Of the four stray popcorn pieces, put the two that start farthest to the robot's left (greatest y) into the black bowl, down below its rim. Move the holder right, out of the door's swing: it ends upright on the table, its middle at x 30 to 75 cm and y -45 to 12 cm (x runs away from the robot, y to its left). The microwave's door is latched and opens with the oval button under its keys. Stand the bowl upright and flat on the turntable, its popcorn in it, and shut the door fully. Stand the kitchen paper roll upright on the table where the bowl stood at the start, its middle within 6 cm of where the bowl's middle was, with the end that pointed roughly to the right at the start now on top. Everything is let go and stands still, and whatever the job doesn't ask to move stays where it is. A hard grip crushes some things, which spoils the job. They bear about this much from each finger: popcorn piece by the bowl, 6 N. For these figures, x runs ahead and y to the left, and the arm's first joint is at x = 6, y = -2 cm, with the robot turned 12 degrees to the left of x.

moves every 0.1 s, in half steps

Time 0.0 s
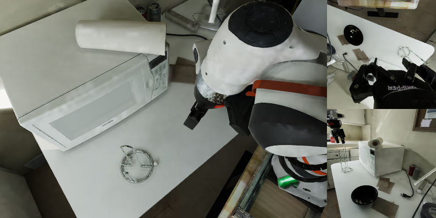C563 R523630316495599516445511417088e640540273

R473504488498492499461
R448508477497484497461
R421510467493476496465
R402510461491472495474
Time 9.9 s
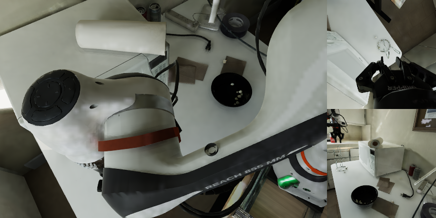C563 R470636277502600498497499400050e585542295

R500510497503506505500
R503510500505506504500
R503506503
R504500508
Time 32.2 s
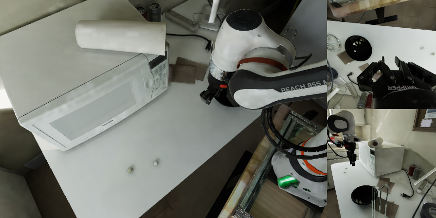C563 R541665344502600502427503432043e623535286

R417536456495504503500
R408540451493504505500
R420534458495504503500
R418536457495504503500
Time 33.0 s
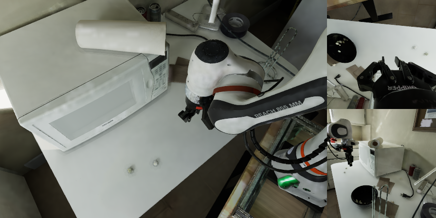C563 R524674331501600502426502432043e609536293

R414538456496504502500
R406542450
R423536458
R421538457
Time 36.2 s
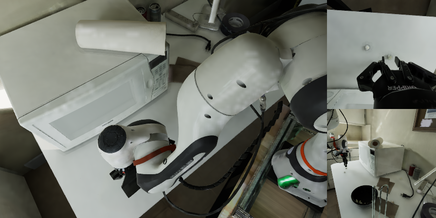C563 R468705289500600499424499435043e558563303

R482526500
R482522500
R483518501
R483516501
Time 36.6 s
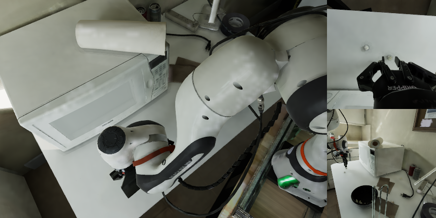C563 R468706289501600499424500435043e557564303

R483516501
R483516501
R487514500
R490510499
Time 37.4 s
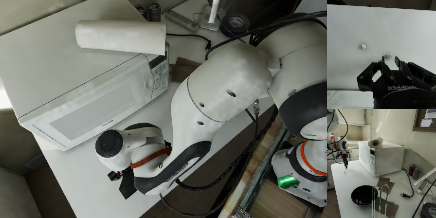C563 R466708289500600501424500435043e555567301

R503496500
R503498500
R503498500
R503498500
R503498500
R503498500
R503498500
R503510503
R503522503
R502532504
R500542506
R499536504
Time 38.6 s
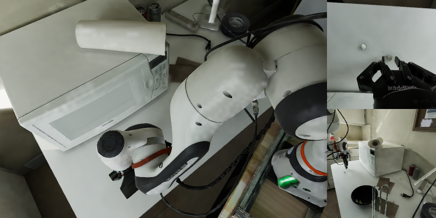C563 R467711289500600500424500435043e554568301

R497526503
R493514502
R492506501
R492504501500500500471
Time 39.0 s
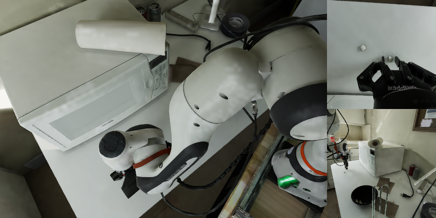C563 R467713290500600500424500435041e553569302

R492504501500500500471
R494506500500500500474
R497506500500500500484
R500506500500500500494
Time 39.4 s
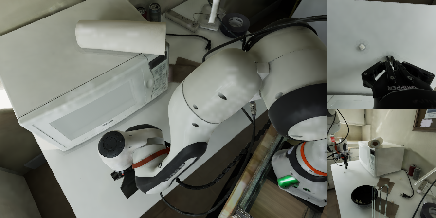C563 R466713290500600500424500435013e553570302

R500502500
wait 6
R500480500
R500462500
R502444501
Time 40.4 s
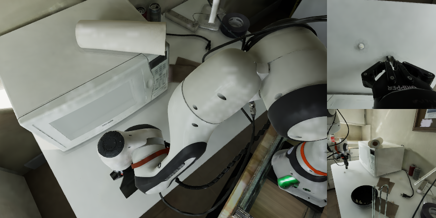C563 R465712290499600500424499435014e553569302

R506432500
R513444498
R519460496498500493500
R525476495498500493500
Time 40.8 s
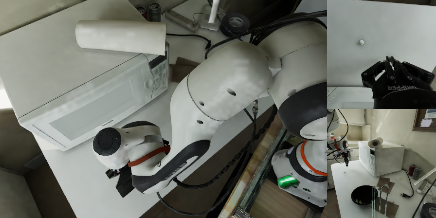C563 R463706290497600502424499435014e555566301

R528486495496500492500
R526490494495500493500
R526490494495500493500
R522488495497500495500
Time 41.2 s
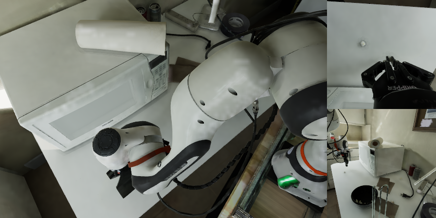C563 R464706290499600501424500435014e555566301

R517488499
R513490500
R507494501
hold
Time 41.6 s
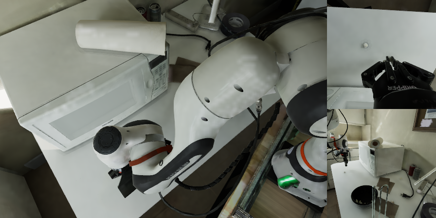C563 R466704290500600500424501435014e557564301

hold
R497504500
R496504499
R496504499
R496504499
R496504499
R496504499
R496504499
R496504499
R519500518
R541498538
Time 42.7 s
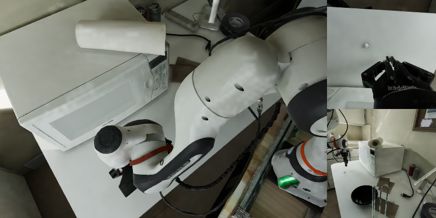C563 R467705290501600500424501435014e557564302

R544496537
R558488549
R567480554
R576476556
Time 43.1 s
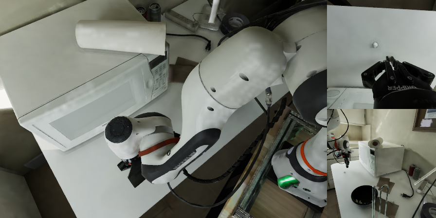C563 R473706296502600500424502435014e559562304

R583474560
R586474562
R586474562
R586474562
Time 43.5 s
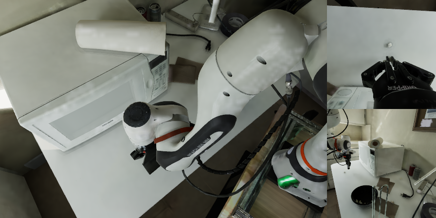C563 R485704307502600500424502435014e567556307

R587474561
R584474558
R586474560
R585474561
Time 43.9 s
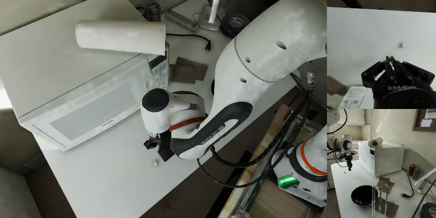C563 R497702316502600499424501435014e573551309

R583476560
R583474560
R585474561
R583474560
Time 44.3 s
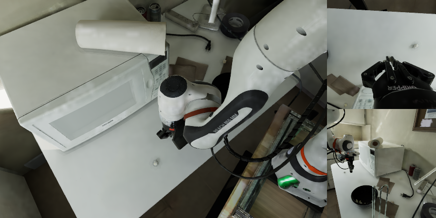C563 R508701325502600499424501435014e580547310

R583474560
R583474560
R581474559
R581472559
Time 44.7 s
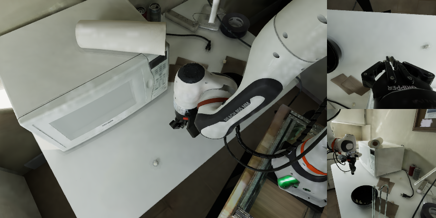C563 R520699333502600499424501435014e587544310

R581472559
R580472557503500505500
R581472559503500505500
R583472560503500505500
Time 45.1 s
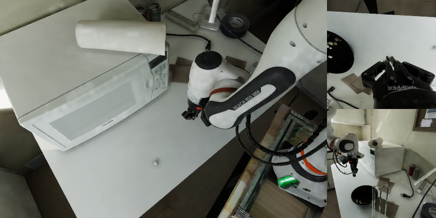C563 R532697342502600498424501435014e594541310

R581474559503500505500
R580476560505500504500
R580478560505500504500
R579480559505500504500
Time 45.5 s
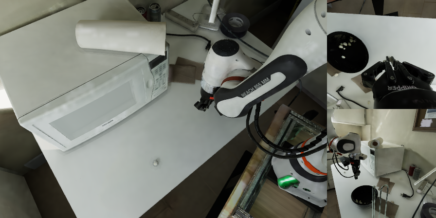C563 R542695350502600498424500435014e599539309

R579484562505500504500
R579486562505500504500
R578490563505500504500
R559490548503500505500
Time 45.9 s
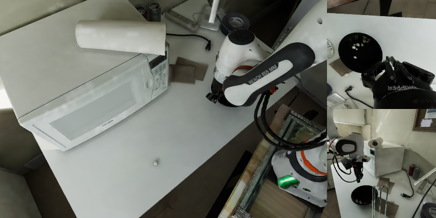C563 R555694360502600498424500435014e603538309

R558494549503500505500
R560496553
R569498561
R557498551
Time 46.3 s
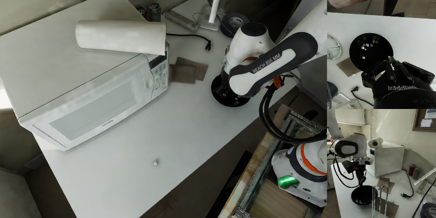C563 R564694367501600498424499435014e605538310

R557506553
R557514556
R562520560
R548548551
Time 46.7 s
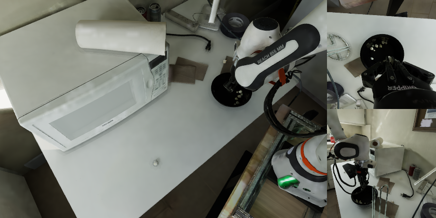C563 R573695373500600499424499435014e606539313

R530574541
R511570530
R502570523
R496564520
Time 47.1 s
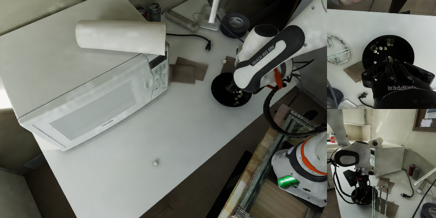C563 R576704375500600498424499435014e602543322

R493544520
R493528520
R495514522504500501529
R495504522504500501529
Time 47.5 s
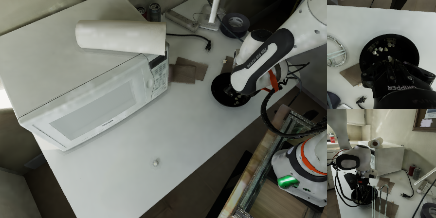C563 R576708375501600498424499435022e599545326

R496502520504500501526
R496500517504500501517
R498502514504500501508
R499504510
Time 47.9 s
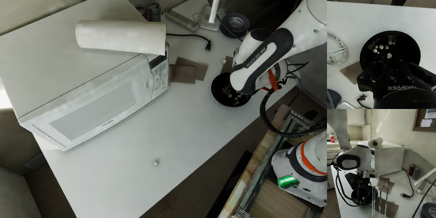C563 R575708377500600500424500435044e599546327

R503504505
R503502503
hold
hold
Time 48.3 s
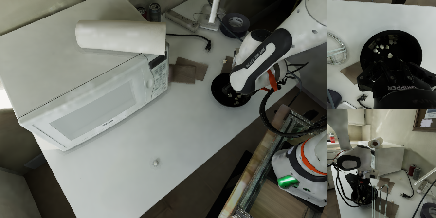C563 R576709378500600500424500435044e599546327

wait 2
R500480500
R500460500
R501432498
R501408493
R499406486
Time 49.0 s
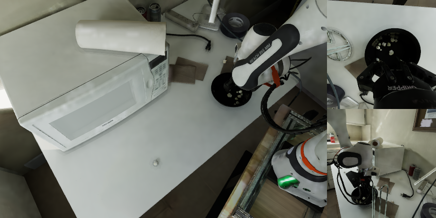C563 R576703380500600501424501435044e602543323

R497410482
R498438475
R500462469
R502480467496504499500
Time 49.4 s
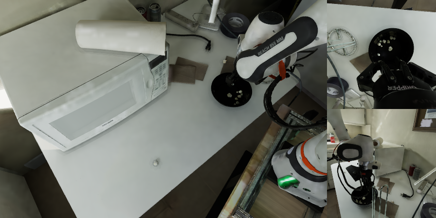C563 R575694381499600502425501434044e607540315

R500490469494504498500
R500492472494504498500
R499492473497504497500
R500490479
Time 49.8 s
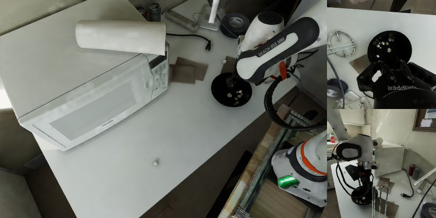C563 R576694379500600500424500435044e607539314

R500490484
R501492493
R501496498
hold
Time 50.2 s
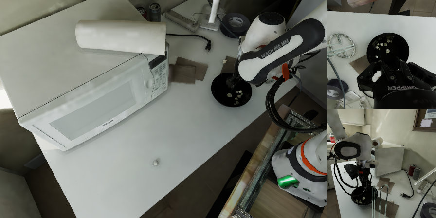C563 R576693377500600500424500435044e608538312

hold
R500504503
R499504502
R499504502
R499504502
R499504502
R499504502
R499504502
R479506482500502500500
R457506461500506500500
R452506457
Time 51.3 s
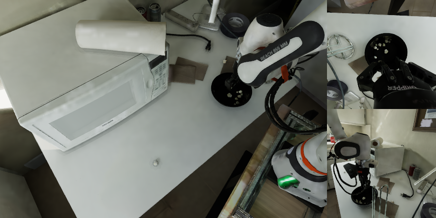C563 R573693375501600500423500437044e608538312

R442506448500506500500
R437504444502506501500
R434504439502508501500
R446502452503506503500
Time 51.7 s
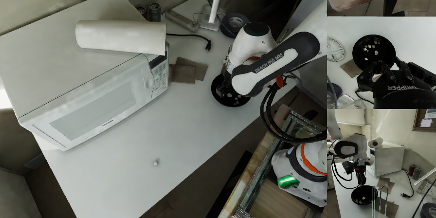C563 R564694366502600499421500439044e605538310

R445500451503506503500
R442500448503508503500
R434500442503508503500
R446500452505506504500
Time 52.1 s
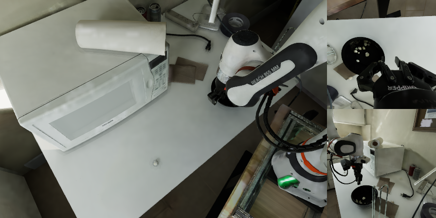C563 R555695358502600499419501442044e603538309

R445502451503506505500
R443504447502508504500
R435504440502508504500
R445504451502508504500
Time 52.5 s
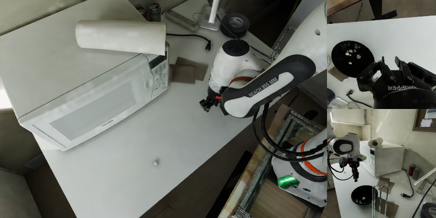C563 R547695349501600499417501445044e601538307

R440506450502508504500
R435508450503508503500
R427508444503508503500
R435508456500506503500
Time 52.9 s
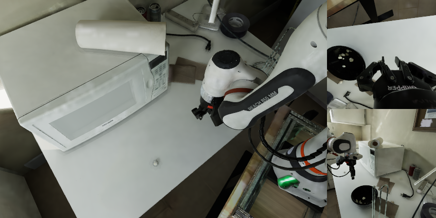C563 R540695341501600500415501448044e599539305

R431508455500506503500
R428508452500508503500
R420510446500508503500
R434510454499506502500
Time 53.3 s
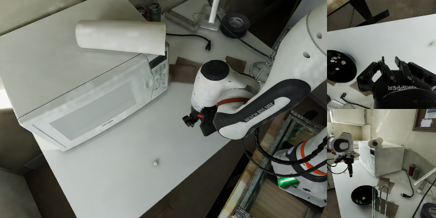C563 R531696333501600501413501451044e595540305

R431510452499506502500
R429510451499508502500
R423510443499510502500
R435508453497508500500
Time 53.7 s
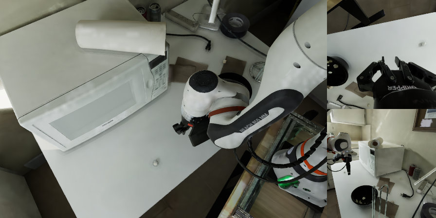C563 R522696325499600501411500454044e591541305

R433508449498506499500
R432508447498506499500
R424510441498508499500
R438510450498506499500
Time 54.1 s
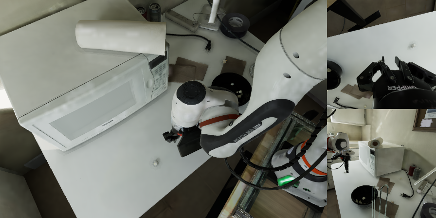C563 R513697317499600501410499457044e586543304

R435510447497506497500
R432510445498508496500
R423510440500508497500
R435508450500506497500
